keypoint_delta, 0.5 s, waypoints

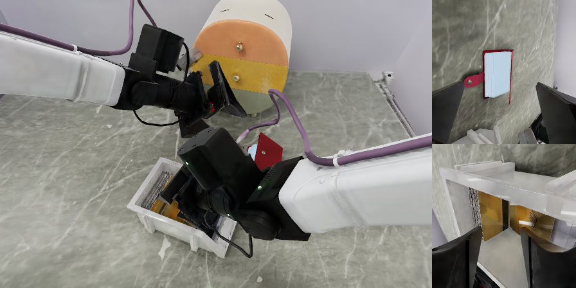R -65 448 251, -48 69 54, 68 68 -27, 51. L 30 401 420, 74 55 39, 64 -76 -14, 92. Camera 501, 2 75 66, 100 -3 0

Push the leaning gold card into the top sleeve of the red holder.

R494484502499486511501497509 L500500500503497499497504500
